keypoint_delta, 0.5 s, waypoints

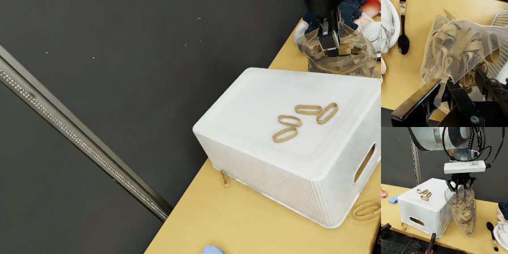R 175 381 572, 4 99 10, -44 10 -89, 34. Camera 573, -31 59 75, 89 46 0

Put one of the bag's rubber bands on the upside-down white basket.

R504509496497500496501499504
